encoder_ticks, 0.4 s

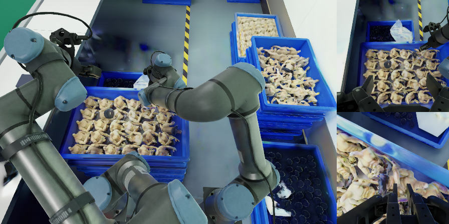R joints -51 -127 -96 -40 104 13, 567 124 604, -6 27 -96, 44 -86 -27, 18. L joints -46 -54 -111 -84 71 40, 375 312 1022, 47 -1 -88, 0 -100 1, 88. Camera -92 -14 1600, 50 2 -87, 5 -100 0
1471,604,958,1598,3235,2191,18,1530,1429,790,1088,2854,2503,88

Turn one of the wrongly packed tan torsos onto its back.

1469,663,954,1570,3246,2152,0,1530,1429,790,1088,2854,2503,88
